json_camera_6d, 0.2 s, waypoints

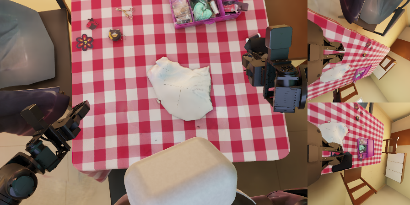R 288 -140 825, 2 -46 89, 99 -10 -8, 9. L -238 3 972, 28 -59 75, 83 -24 -50, 5. Camera 1093, 0 -21 -98
{"right": {"position": [0.288, -0.140, 0.825], "rotation": [-0.121, -0.883, -0.454, 0.992, -0.097, -0.076], "gripper": 0.009}, "left": {"position": [-0.238, 0.003, 0.972], "rotation": [-0.481, -0.768, -0.423, 0.830, -0.244, -0.502], "gripper": 0.005}}

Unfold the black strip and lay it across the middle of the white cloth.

{"right": {"position": [0.244, -0.118, 0.857], "rotation": [-0.137, -0.886, -0.443, 0.990, -0.110, -0.086], "gripper": 0.000}, "left": {"position": [-0.238, 0.003, 0.972], "rotation": [-0.482, -0.768, -0.422, 0.830, -0.244, -0.502], "gripper": 0.006}}
